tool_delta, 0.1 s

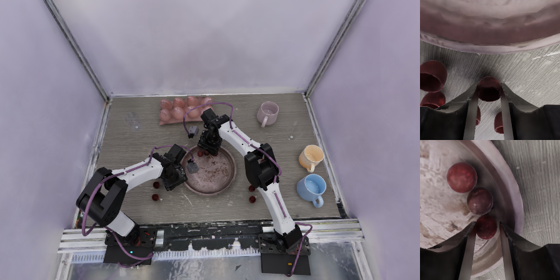R 16 972 510, -30 95 6, 28 2 96, 32. L -172 980 338, 15 98 9, 46 1 -89, 29. Camera 1002, 0 86 50, 100 0 0

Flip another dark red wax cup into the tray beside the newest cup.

R507498473501500501499 L503500485500501500494
